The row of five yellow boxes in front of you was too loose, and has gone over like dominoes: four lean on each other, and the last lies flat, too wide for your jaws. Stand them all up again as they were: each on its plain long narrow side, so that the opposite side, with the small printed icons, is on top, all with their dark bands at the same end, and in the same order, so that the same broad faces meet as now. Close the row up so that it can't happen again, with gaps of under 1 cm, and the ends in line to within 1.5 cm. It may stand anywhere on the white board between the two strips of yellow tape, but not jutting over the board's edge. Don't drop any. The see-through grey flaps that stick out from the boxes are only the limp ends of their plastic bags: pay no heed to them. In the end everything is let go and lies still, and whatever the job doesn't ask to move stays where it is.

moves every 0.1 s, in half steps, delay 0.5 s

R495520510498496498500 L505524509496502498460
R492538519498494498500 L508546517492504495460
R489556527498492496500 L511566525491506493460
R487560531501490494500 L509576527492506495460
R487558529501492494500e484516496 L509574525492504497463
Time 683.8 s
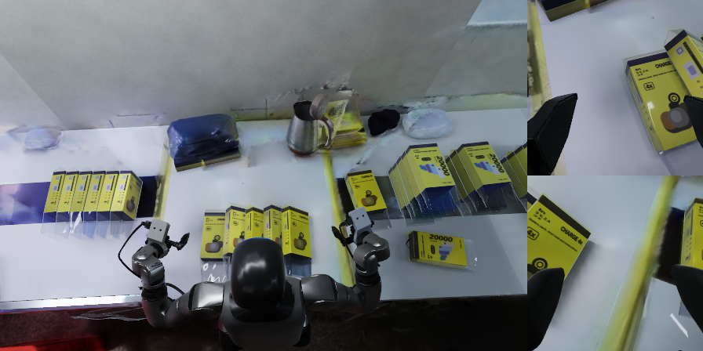C559 R562741351465560571591504542082e569738290 L427741345529559576595494468082e425737282

R489556527501492494500e488512497 L508572521494504499480
R486552521500490498500 L508564519494504499500
R488546519500492498500 L507558515496504498500
R488538515500492498500 L505546513496504500500
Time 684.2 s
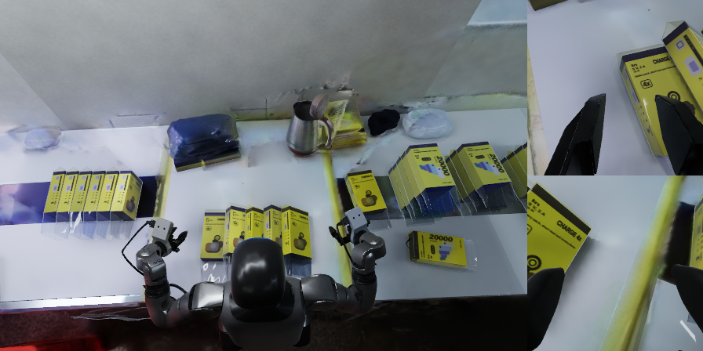C559 R560750354462562569589504545082e567741290 L429751348535560572593487465022e427740282

R493524513502494498500 L503532508
R495516512502496498500 L501524508498502500500
R495514510502496498500 L501522506
R495512510502496498500 L501520506498502500500
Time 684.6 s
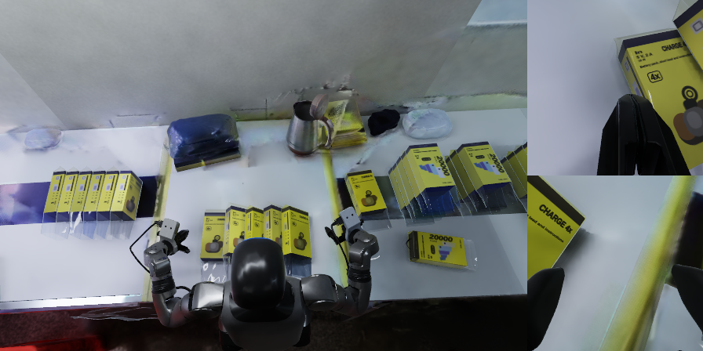C559 R559761358462564567588503548082e564744290 L431763351538562568592484464000e430743283

R495508510504496498500 L502516504
R495506508504496498500 L502512504498504500500
R495506508 L502512504
R495504508502496498500 L502512504
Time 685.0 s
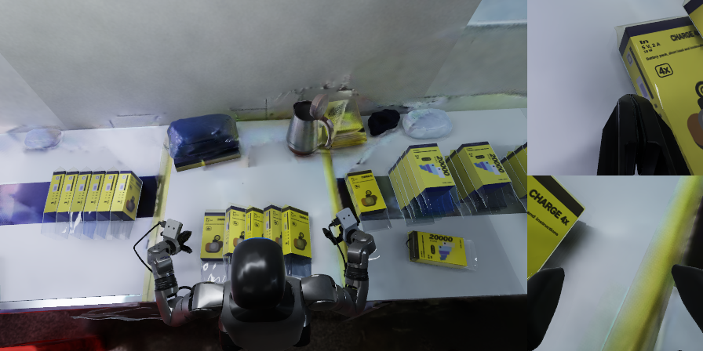C559 R558766359461565565587503550082e563745290 L431768352539563567591482464000e431744284

R495506508 L499510506500502500500
R495502508 L500506504
R497498508 L500502504
R495494506
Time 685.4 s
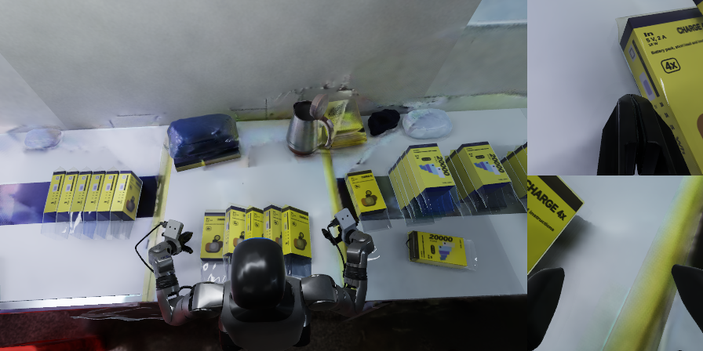C559 R558768359460565565586502551082e562746290 L432772353540564565591480463000e431745285

R495492506
R495492506 L500496502
R495492506 L500496502
R495492506 L500496502
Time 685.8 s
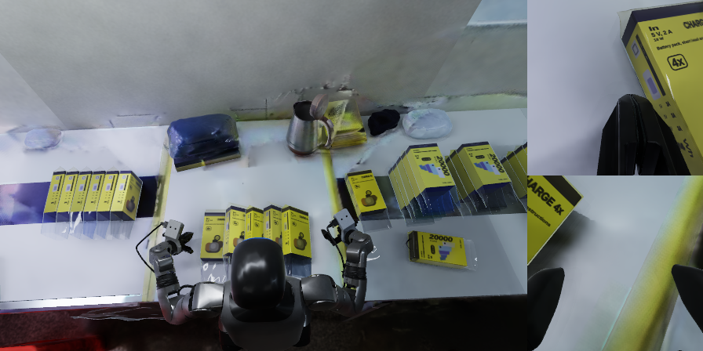C559 R558770360460566564586502551082e562746290 L432773353541565565591479463000e432745285

R496494504
R498496502
hold
hold
hold
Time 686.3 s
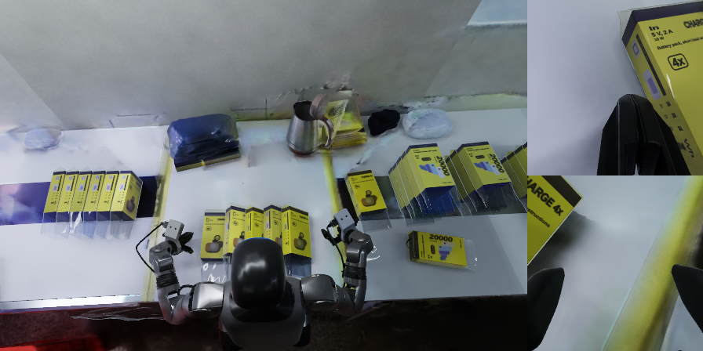C559 R558769360460565564586502552082e562746290 L432773353541564565591480463000e432745285

R500504500 L510518501
R500508500 L522536500
R498514500 L544542499
R498520500 L559540496
R500522500 L563524496502506502500
R500524498 L559514498502510502500
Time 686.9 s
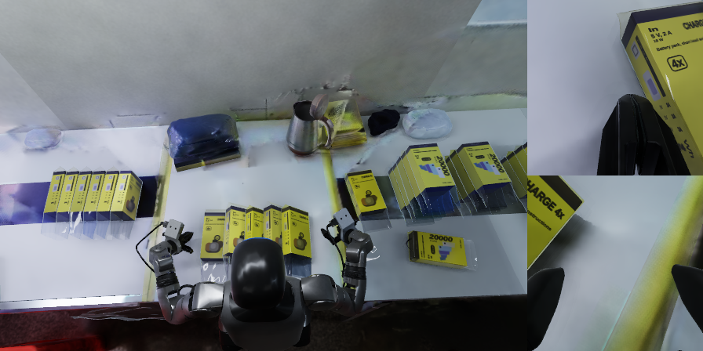C559 R558769360460565565585501552082e562746290 L432773353541564565591480462000e433746285

R498522498 L565508497504518498500
R498522498 L583508496505524494500
R498524498 L599508494505528490500
R498524498 L601506492505530490500
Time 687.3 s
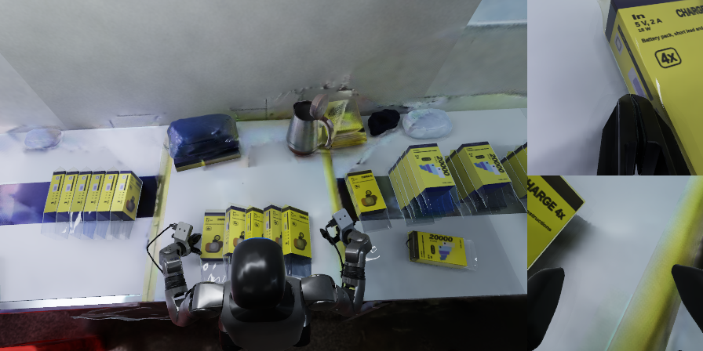C559 R557771361459564565585501552082e561747290 L440779354540564566591482463000e436748284

R496524498 L604504491505532488500
R494522497 L612504489505534486500
R492520497 L612504489505534486500
R492516495 L611502491507534489500
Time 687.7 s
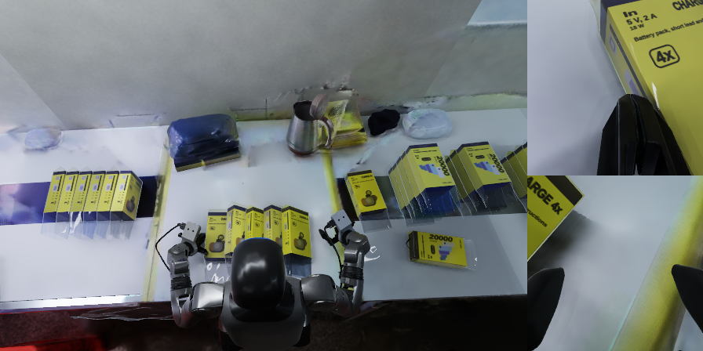C559 R556774361459564565585501552082e560748290 L445780355539564566590489457000e439750283

R488512495 L597500492505530488500
R484508496 L585498493505526490500
R472506497 L563498492503518492500
R462506496 L547498493503512494500
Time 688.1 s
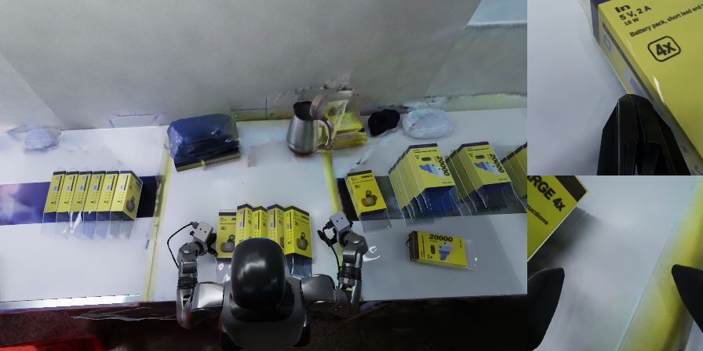C559 R555776361459564565585501552082e559748290 L456782355546563562584491446000e441751284

R452504495 L545498493501512492500
R450504495 L545498491499512490500
R454504493 L545492491499512488500
R460504494498494502500 L545488491499510488500
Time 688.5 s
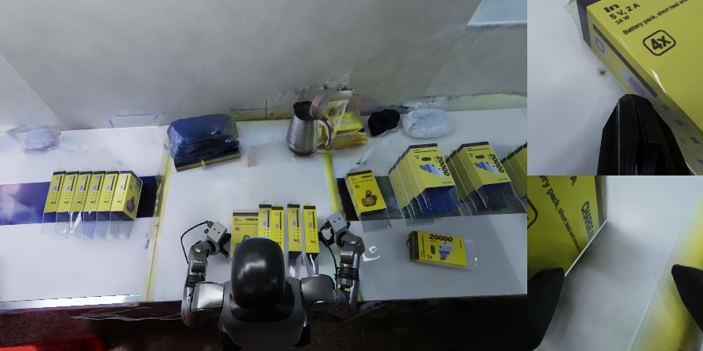C559 R553777361461564566586500551082e557749289 L467782355554561559577493437000e443752285

R464504494498492504500 L549478489499510488500
R468504495497492506500 L555470490499510488500
R468504495497492508500 L563458490499512486500
R468504495497492508500 L569448491504514484500
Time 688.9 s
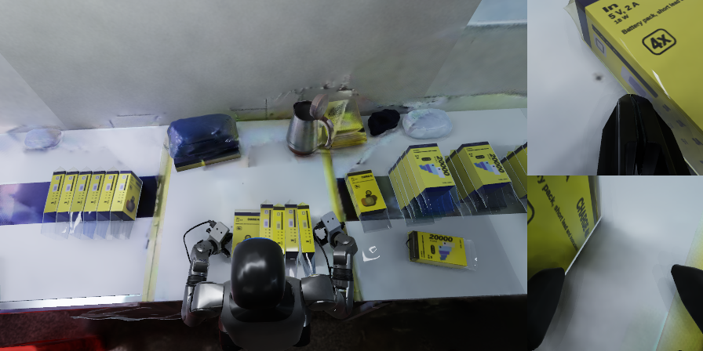C559 R549777362464565567587498549081e555751289 L468782355554561559576495436000e444752285

R468504495497492508500 L569438491508520483500
R468502495499492508500 L571428491512526481500
R468502495499490508500 L579424490514530477500
R468502495499490508500 L586424487515532475500
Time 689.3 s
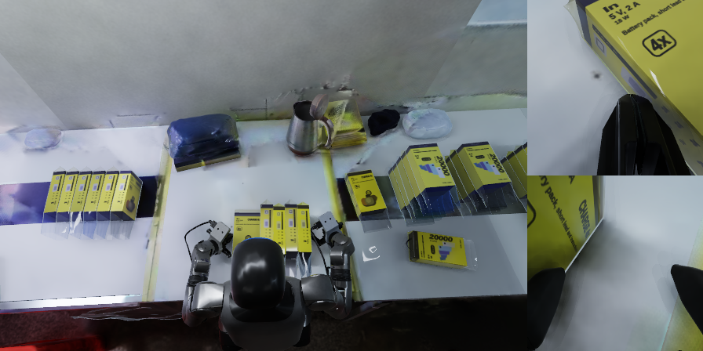C559 R548777362466566567588496548081e554751289 L468782354550564558579494439000e444752285

R468502495497490510500 L590422483515534475500
R466502495497490510500 L591422479515538475500
R470502495499488510500 L587436471513540473500
R474502495499488512500 L582454460509538475500
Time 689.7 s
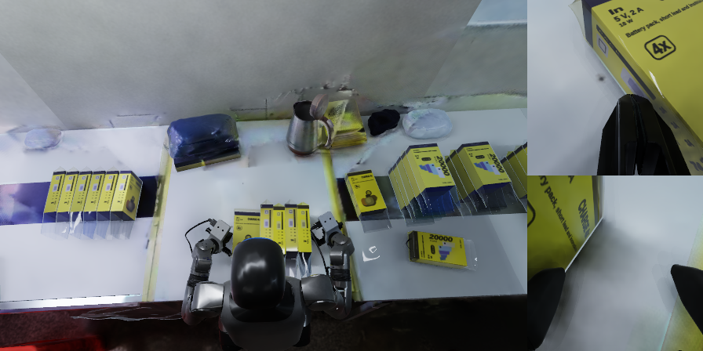C559 R548777362467566567588496548081e554751289 L467776354546566560581498441000e443752286

R481502494499488512500 L583464454507538475500
R486502495499490512500 L586470450503538474500
R488500495497490510500 L584474448498538476500
R488502495497492508500 L582474448498536478500
